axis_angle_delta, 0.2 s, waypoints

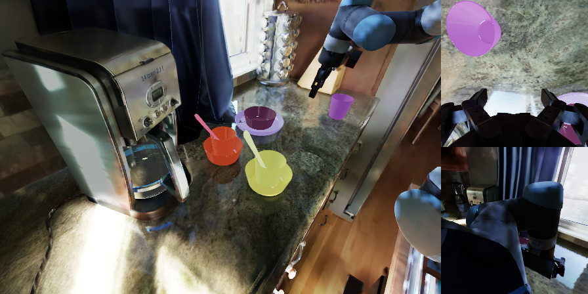R 498 -291 116, 18 -8 -98, -11 99 -10, 85. Camera 251 516 429, 54 -59 -60, -74 -67 -1

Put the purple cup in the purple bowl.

position: -7.9 -7.4 0.3; rotation: -0.14 0.79 -0.60 12.3; gripper: 8.5
